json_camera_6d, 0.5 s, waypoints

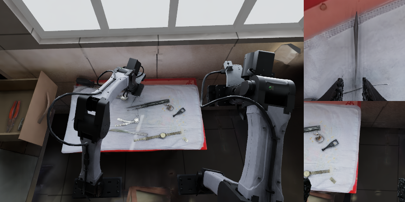R 248 -18 591, -2 1 100, 100 -4 2, 94. L -87 -49 918, 11 24 97, 92 35 -19, 23. Camera 821, -2 -45 -89
{"right": {"position": [0.248, -0.018, 0.591], "rotation": [-0.043, -0.999, 0.005, 0.999, -0.043, 0.017], "gripper": 0.094}, "left": {"position": [-0.087, -0.049, 0.918], "rotation": [0.380, -0.907, 0.180, 0.918, 0.347, -0.190], "gripper": 0.023}}

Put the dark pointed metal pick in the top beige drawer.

{"right": {"position": [0.248, -0.018, 0.591], "rotation": [-0.043, -0.999, 0.005, 0.999, -0.043, 0.018], "gripper": 0.094}, "left": {"position": [-0.086, -0.039, 0.934], "rotation": [0.383, -0.900, 0.206, 0.918, 0.348, -0.189], "gripper": 0.023}}
